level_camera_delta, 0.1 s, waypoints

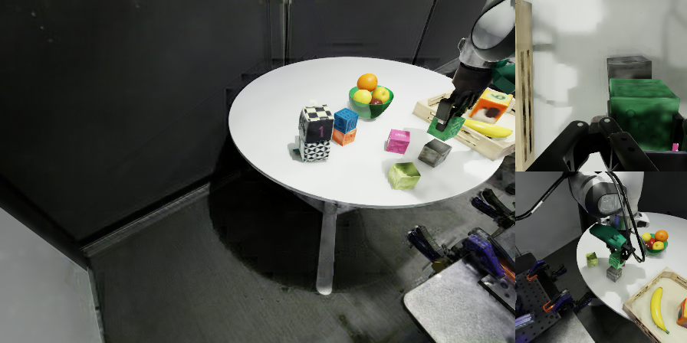R 486 439 573, -1 100 -2, -88 -2 -47, 48. Camera 564, -6 71 70, 100 8 0

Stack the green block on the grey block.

R501516495501490500460
